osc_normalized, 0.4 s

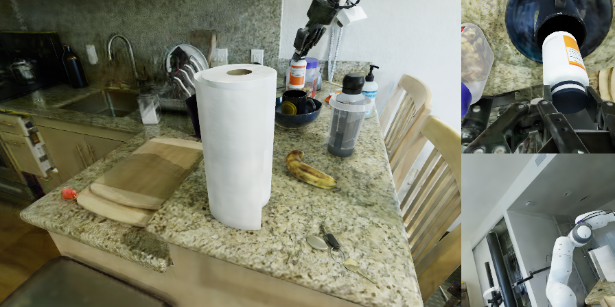R 795 -122 228, 39 7 -92, -18 98 0, 39. Camera 238 571 395, 69 -50 -52, -60 -80 -3

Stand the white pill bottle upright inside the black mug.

[0.025, 0.019, -0.264, 0.000, 0.000, 0.000, 1.00]
